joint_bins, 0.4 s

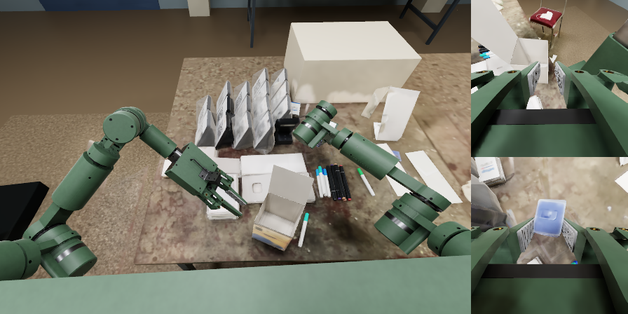R joints 146 -94 38 45 10 -81 -104, 705 -361 78, 42 -29 -86, -58 -81 -1, 45. L joints -119 -97 134 -96 -59 95 50, 367 -14 211, -33 -66 -67, -90 43 1, 26. Torso joints 171. Base. Head -2 54. Camera 115 1 789, 59 -2 -81, -5 -100 -1

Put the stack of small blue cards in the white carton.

148 145 162 200 184 57 81 115 128 128 128 128 128 128 128 79 128 128 128 128 128 128
